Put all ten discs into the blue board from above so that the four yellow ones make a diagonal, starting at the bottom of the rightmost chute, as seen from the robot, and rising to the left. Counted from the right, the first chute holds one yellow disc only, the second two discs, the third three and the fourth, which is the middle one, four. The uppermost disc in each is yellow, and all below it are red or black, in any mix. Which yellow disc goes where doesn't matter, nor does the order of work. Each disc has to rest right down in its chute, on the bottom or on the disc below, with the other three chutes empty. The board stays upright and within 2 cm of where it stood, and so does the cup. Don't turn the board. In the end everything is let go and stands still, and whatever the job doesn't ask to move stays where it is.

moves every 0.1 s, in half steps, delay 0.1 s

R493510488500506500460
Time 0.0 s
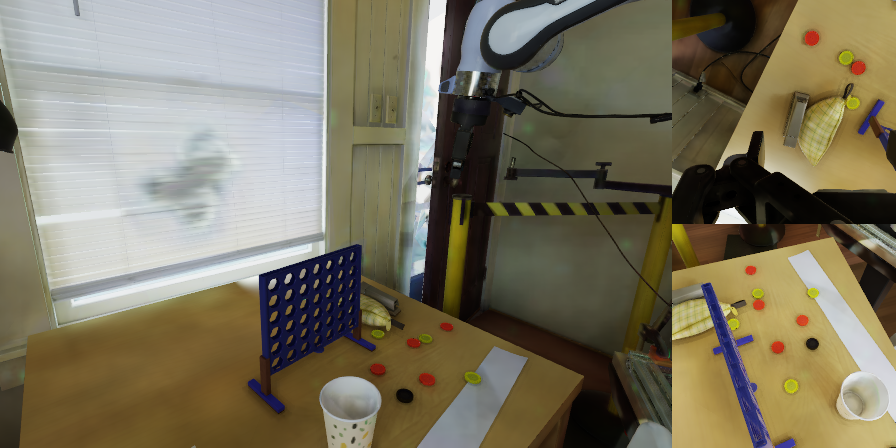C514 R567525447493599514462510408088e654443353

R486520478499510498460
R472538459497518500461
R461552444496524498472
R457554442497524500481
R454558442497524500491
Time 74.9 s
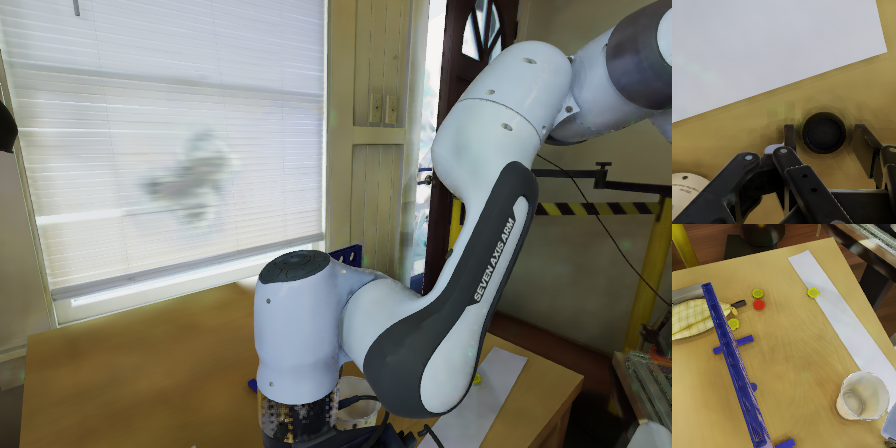C514 R490621325501600499414500448046e579486358

hold
hold
hold
hold
hold
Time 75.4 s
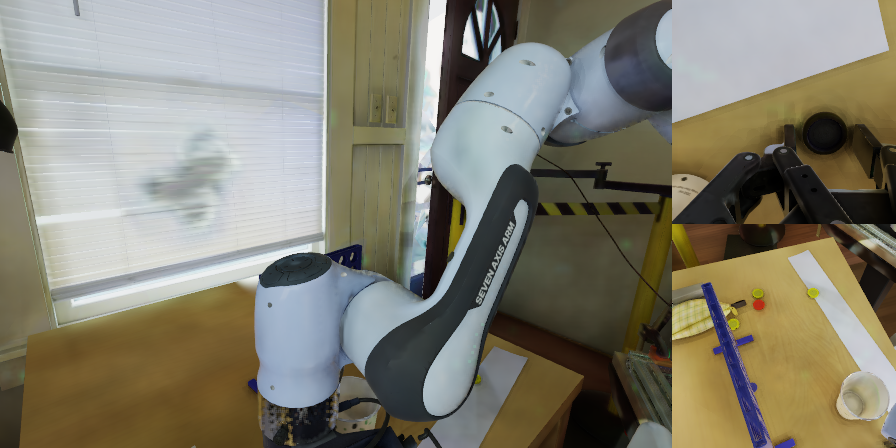C514 R490621325500600500414500449046e579486358

hold
hold
R500498500500500500460
R500500500500500500460
R500498500500500500460
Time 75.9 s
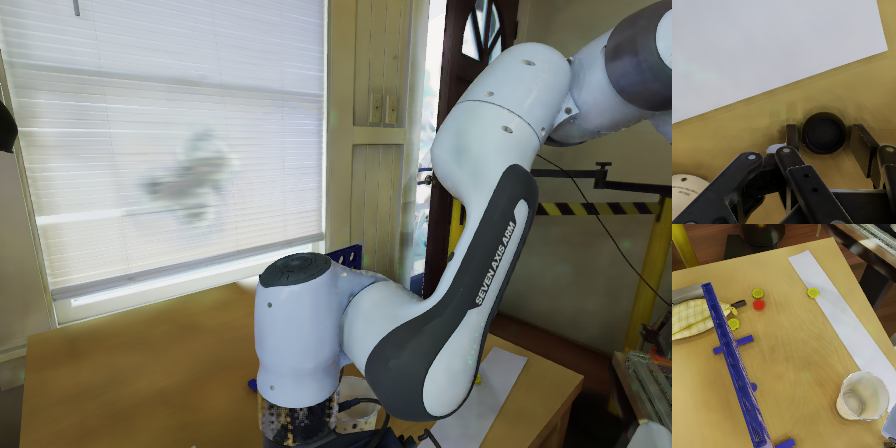C514 R489621325500600500414500449038e579486358

R504494499500500500467
R504478499500500500469
R506462498500500500469
R510424493507498502469
R517390490515498506490
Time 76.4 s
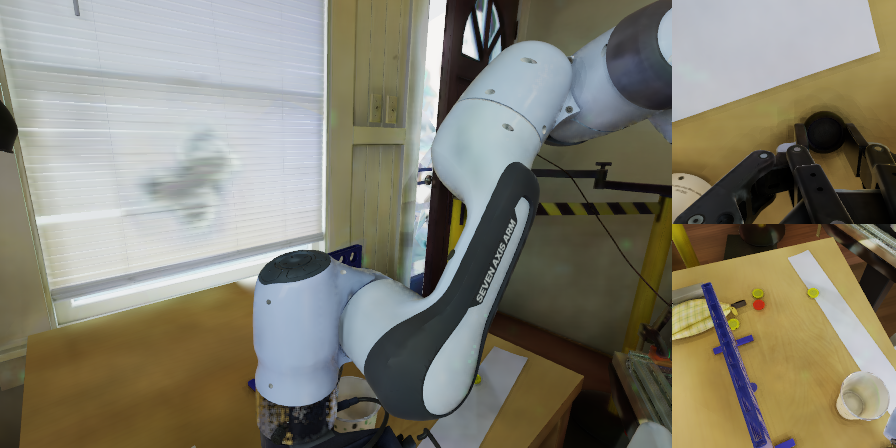C514 R488619324499600500414499449031e580484357

R531358492527496513490
R547338493538494517490
R560328507544492519490
R559372519535494514490
R560376537536496515490
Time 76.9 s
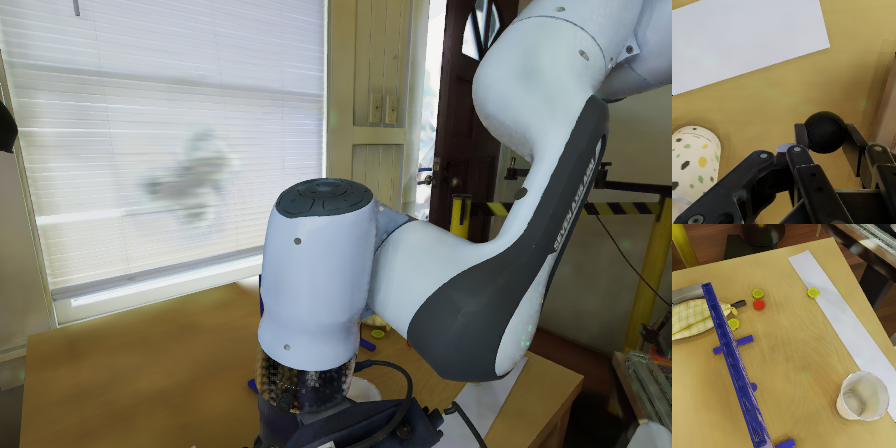C514 R488596319487598514416497445031e589471351

R557382567539496519490
R557374590544496522490
R555376614545494524490
R555380631546494525490
R550416605533496518490
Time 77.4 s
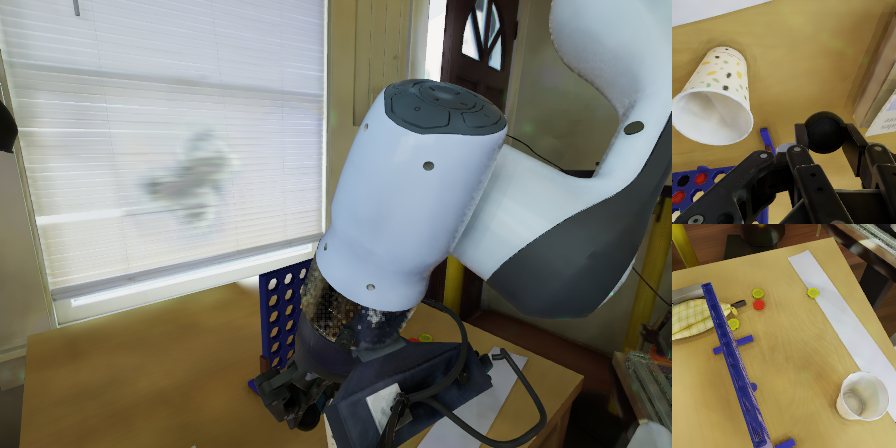C514 R491575329472589536419498441031e603458346

R547438597528498514490
R542454591525498514490
R536456595526496515490
R533468575518496511490
R532470576518496511490
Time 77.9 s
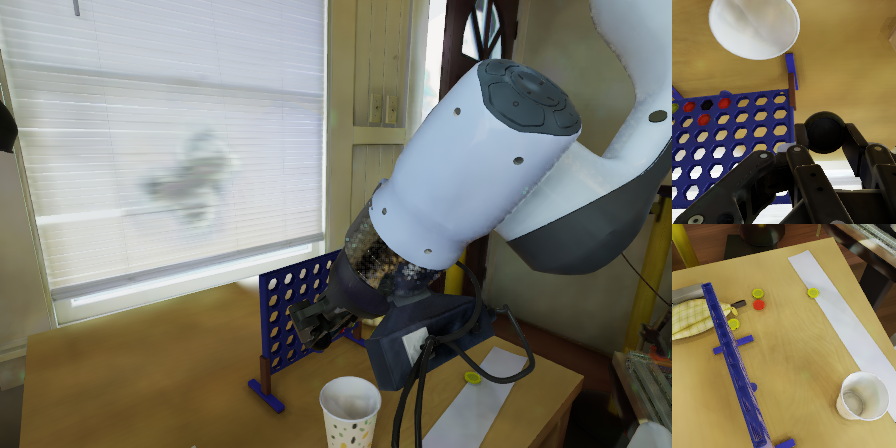C514 R493563346461577551421499439031e614451347

R528468581520494513490
R526466593522494516490
R526474575516496511490
R527476580517496512490
R524474582518494514490
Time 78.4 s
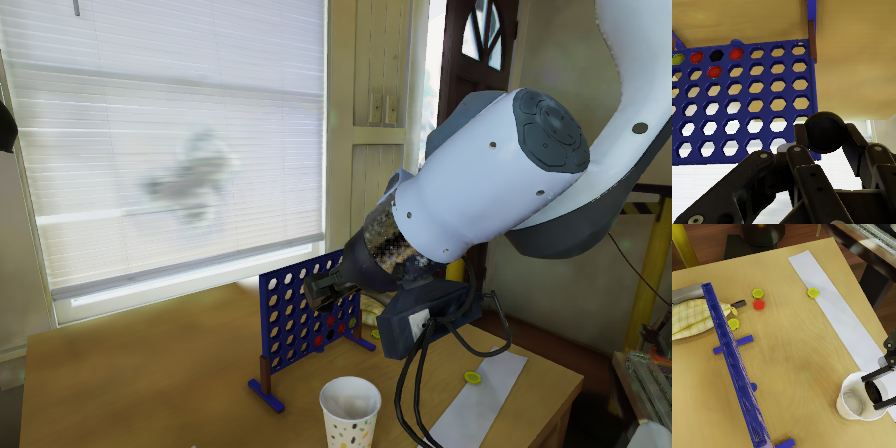C514 R494558359452565559422500437031e618449348

R522472593522494516490
R526480575516496511490
R524480579516496511490
R521478582518494514490
R519474593520494517490
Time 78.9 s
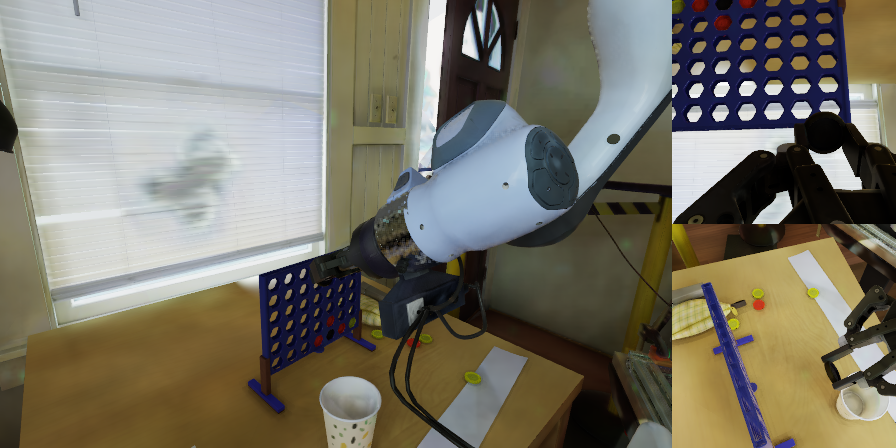C514 R493554373444552564424499434031e620448350

R522482576516496511490
R520482580517498512490
R514478582521498514490
R509476593523496518490
R513486575518498511490
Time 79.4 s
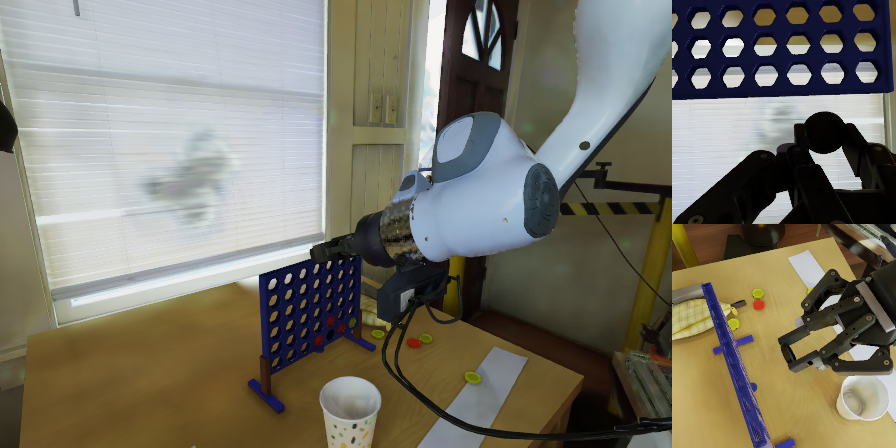C514 R492550388436537567427498431031e620448352

R507496572520498513490
R500500567520498513490
R496504565519498516490
R499508558517498512490
R499516548514500509490
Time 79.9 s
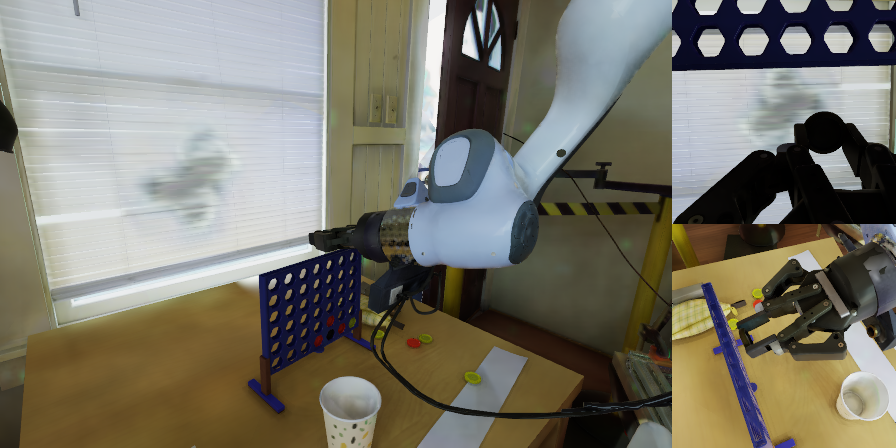C514 R490547400431522569430499429031e618450354

R499520538512500506490
R498522531508500504490
R496522528507500502490
R496518528507502502490
R497514527507502502490
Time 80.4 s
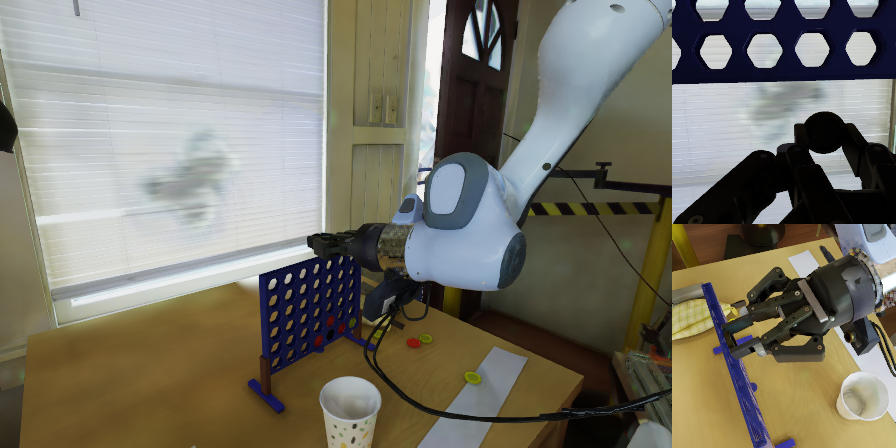C514 R489550404429514568431499428031e613452356

R500516523
R502518519
R503518518
R505512516
R505508516
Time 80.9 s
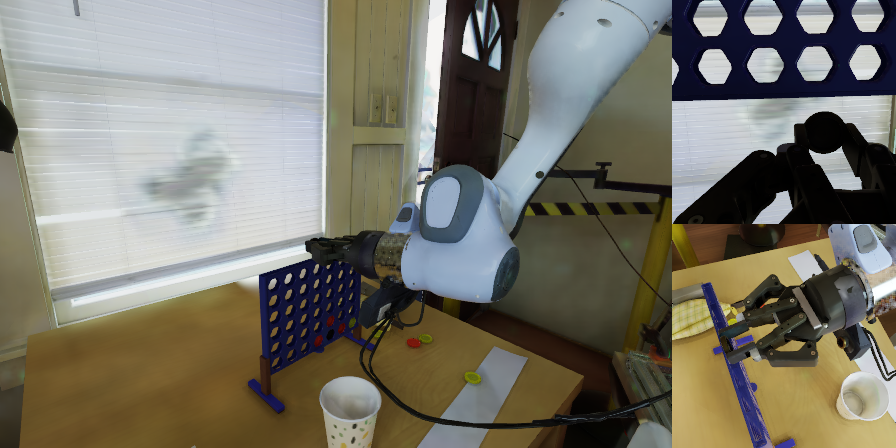C514 R488553405428512569431499428031e610454357

R505504516
R506502515
R506502515
R506502515
R506502515
R506502511
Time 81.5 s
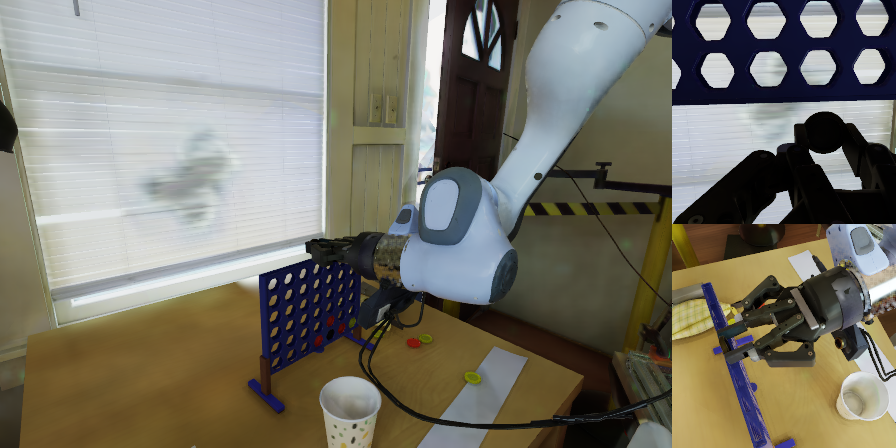C514 R488553406429512569430499428031e610454357

R504500505
hold
hold
hold
R500504497
R502508499
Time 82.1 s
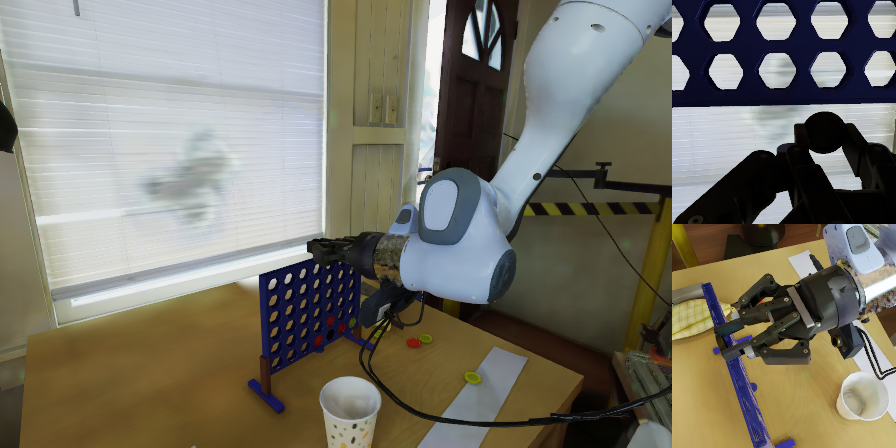C514 R488554408429512569430499429031e609454358

R502514499
R500518497
R500516497
R500510497
R499506496
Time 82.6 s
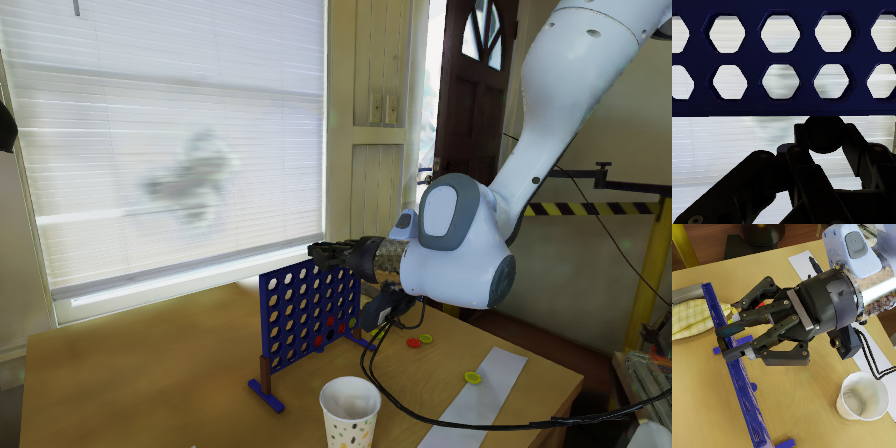C514 R489556408429512570430501429031e608455358

R499502496
R498500494
R499500496
R499500496
R499500496
R499500496
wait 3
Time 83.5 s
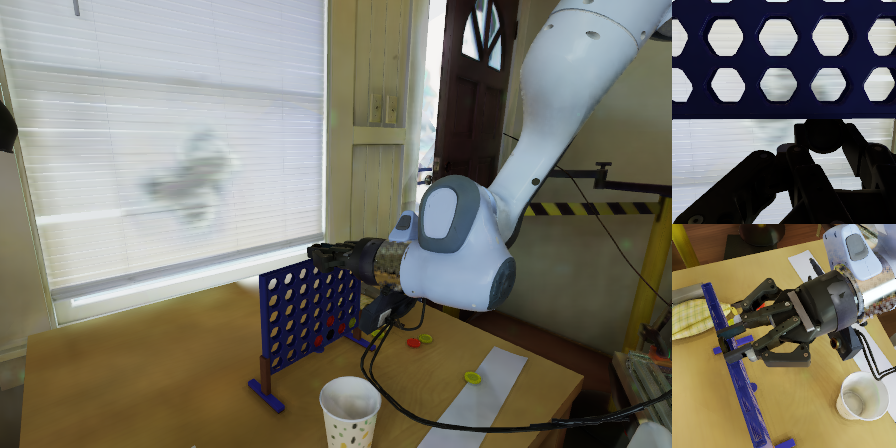C514 R488556407429512569430501428031e608455358

hold
hold
R500500500498500501515
R500500500500500500515
R500500500500500500515
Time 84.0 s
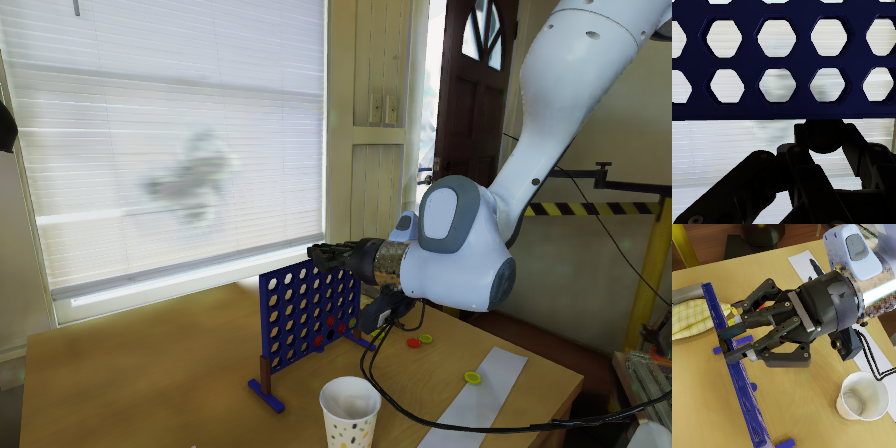C514 R488556407429512569430500429034e608455358

R500500500500500500508
R502490499
R502482499
R517466490496506495500
R531452482491512492500
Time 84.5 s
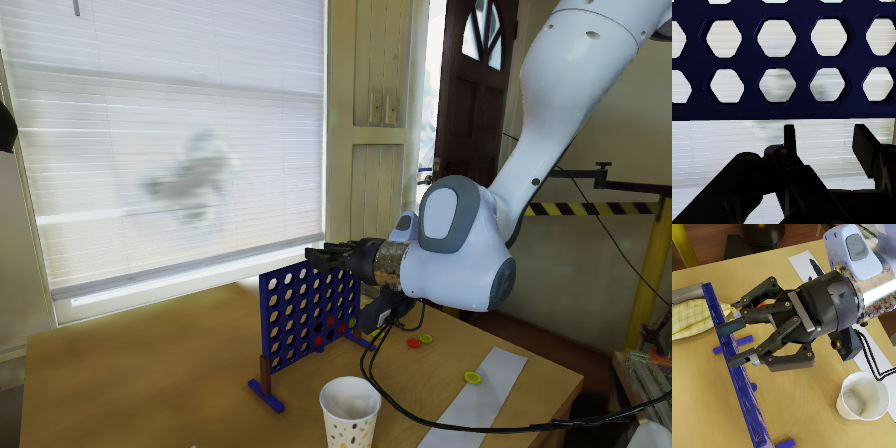C514 R488556407429512570430500429046e609455358

R559462479482524483500
R583476474478530477500
R598498484473534473500
R603516498471536471500
R600530513468536474500
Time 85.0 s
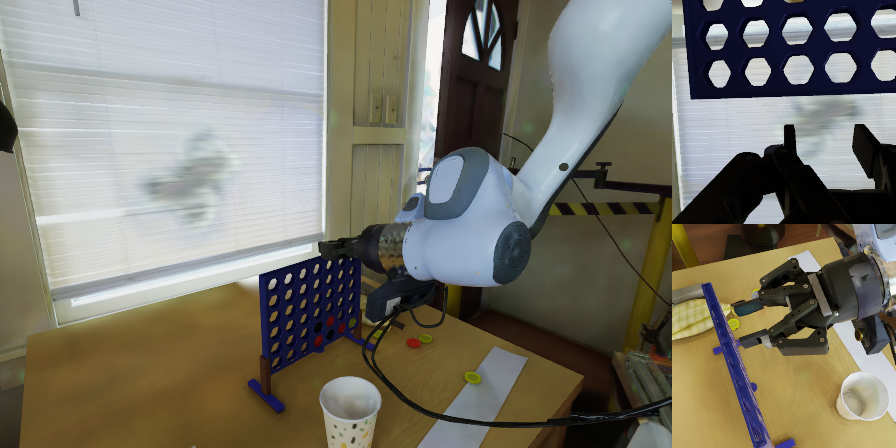C514 R498553405444526578418497442046e615451355

R594538522466536475500
R589542529465536476500
R585544534463536477500
R580544538461536481500
R576544538461536484500
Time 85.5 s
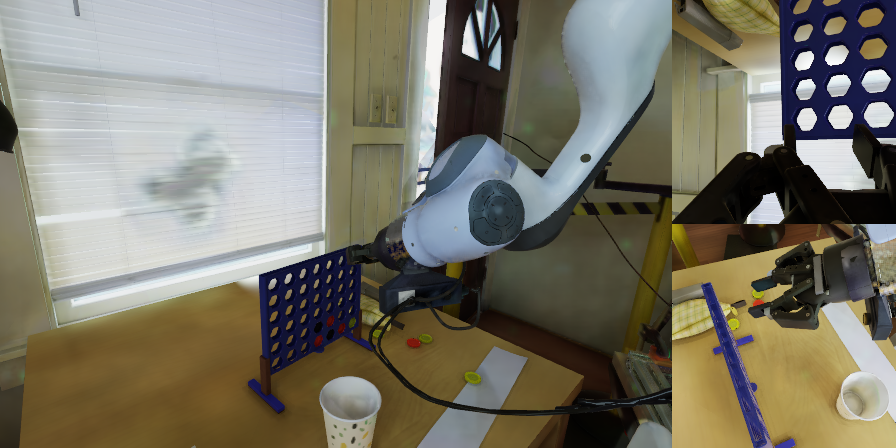C514 R514562410470548583406499466046e619449355

R571542539459536488500
R569542539458536491500
R563540538458536494500
R559540539458534497500
R556542538457534499500
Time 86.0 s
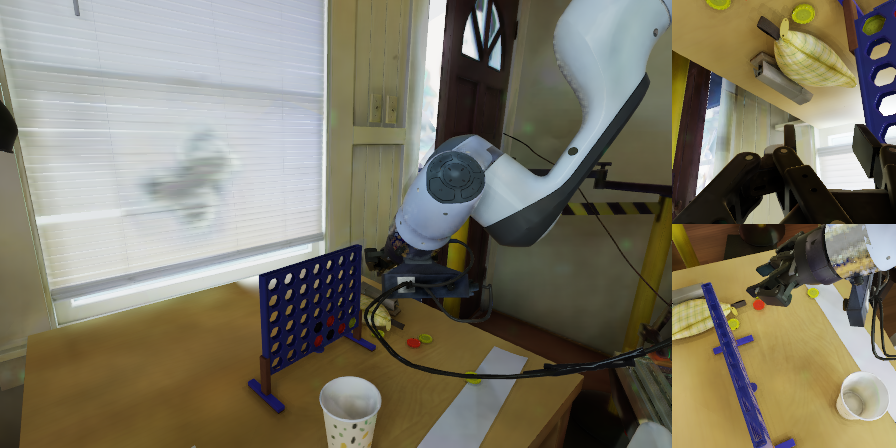C514 R529572417494567574400500492046e620449358

R554544539458534501500
R554546539458534504500
R553550538458534504500
R552554536459534508500
R549556536458536511500
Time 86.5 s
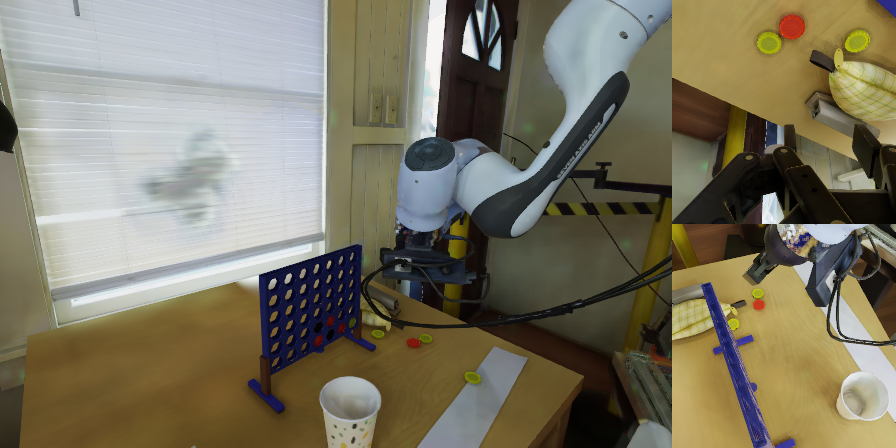C514 R541580424511583555402501518046e621450363

R546558535460536513500
R546558535461536514500
R542562533462534519500
R538566531463534520500
R525576524465536523500
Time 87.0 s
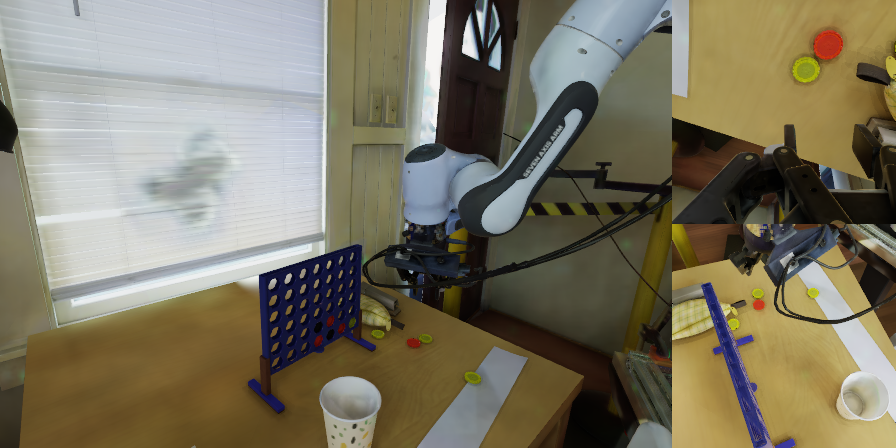C514 R552592431516594530410502543046e620452370

R515582516468536524500
R502586509469536525500
R492582503472532526500
R485562504478524521500
R482550506486518518500
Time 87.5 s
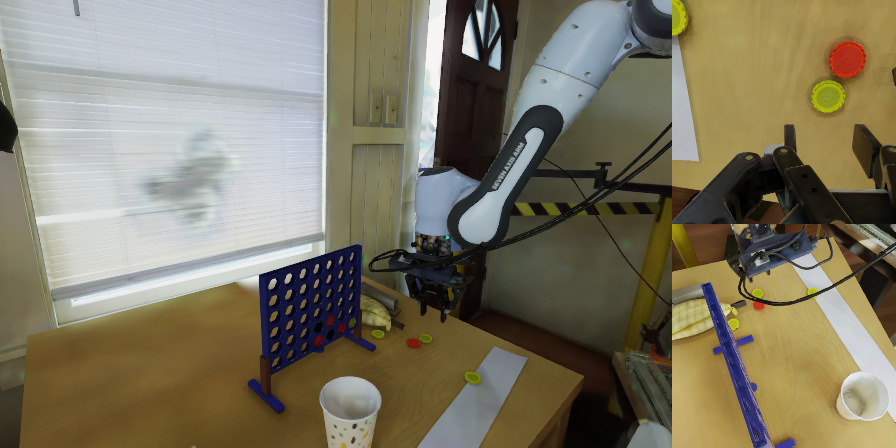C514 R557607432508599507423502564046e616457380

R477540510491512514500
R477532510492510513500
R478526511494506512500
R481522514496504511500
R482518516499500508500
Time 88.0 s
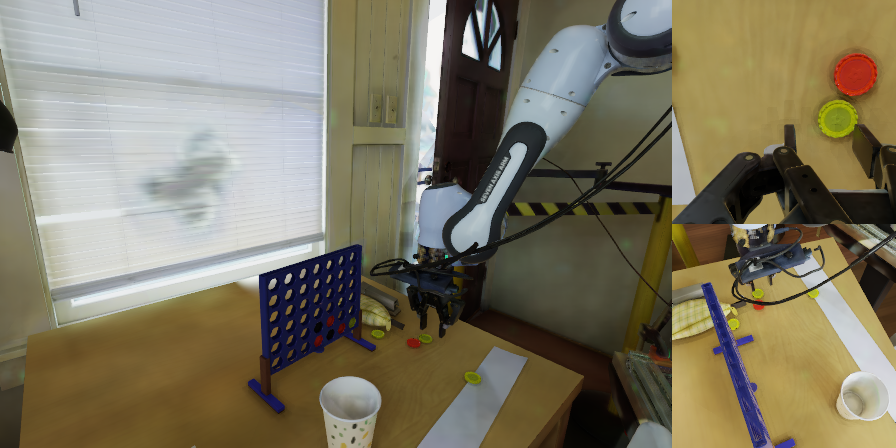C514 R557615431504600500429502570046e614462386

R482516516499500508500
R481514514500498507500
R484510515500498507500
R484508515500498507500
R485508516500498507500
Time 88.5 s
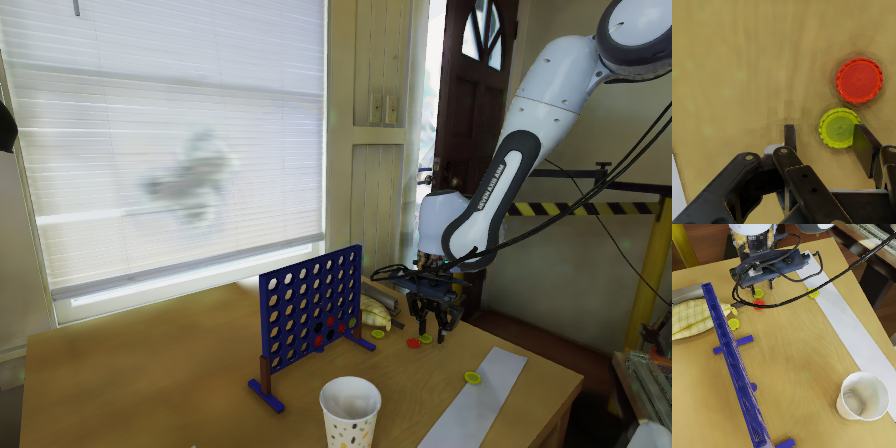C514 R557619431503600500429502570046e613464388

R485504516
R486502515
R486502515
R486502515
R486502515
R486502515
R490502513
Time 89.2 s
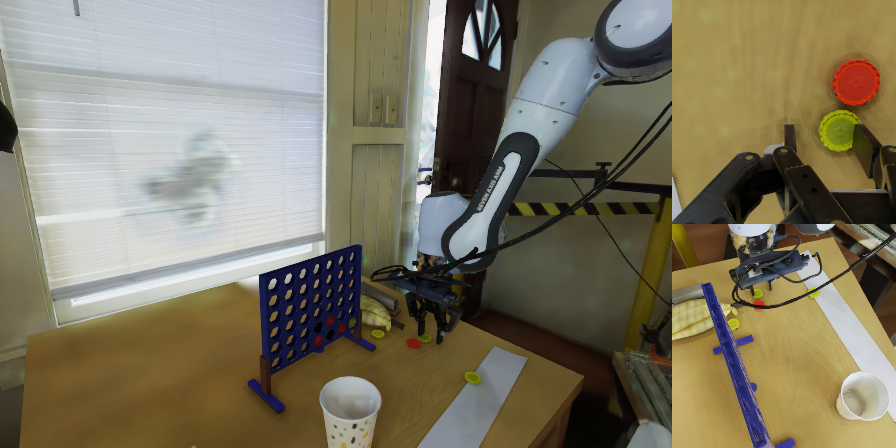C514 R556620432502600500429501570046e612464389

R493502508
R495502504
hold
hold
hold
